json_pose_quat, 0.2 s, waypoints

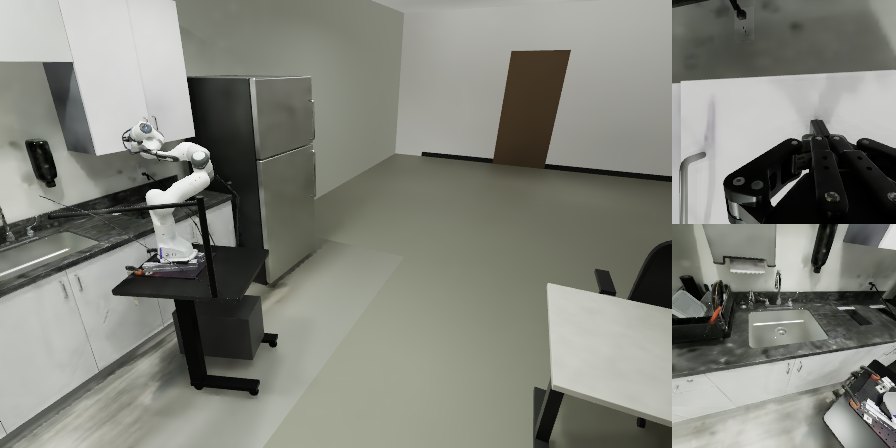R 449 -500 522, 75 -57 -33, 61 79 1, 1. Camera -1179 1818 972, 10 -91 -39, -99 -11 0
{"arm": {"position": [0.449, -0.500, 0.522], "rotation": [0.548, 0.264, 0.772, -0.185], "gripper": 0.001}}

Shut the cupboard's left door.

{"arm": {"position": [0.451, -0.501, 0.525], "rotation": [0.551, 0.263, 0.770, -0.184], "gripper": 0.002}}
